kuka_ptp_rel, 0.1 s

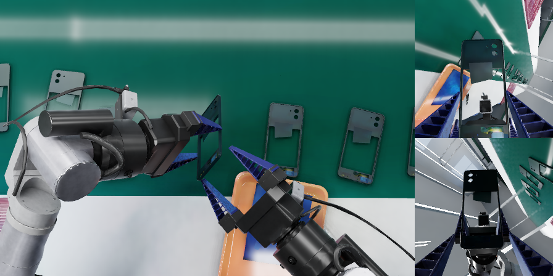R joints 13 -18 18 -118 -108 26 -54, 360 -20 228, 75 66 1, -44 50 -74, 88. L joints -31 24 -8 -113 61 84 16, 408 6 219, 31 -69 -65, 44 -50 75, 74. Camera 138 0 1107, 30 0 -95, 1 -100 0

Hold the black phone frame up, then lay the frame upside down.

R: PTP_REL {A1 -1.04, A2 -0.82, A3 0.91, A4 0.25, A5 -0.42, A6 -1.38, A7 0.11}
R: GRIP(87.9)
L: GRIP(33.8)
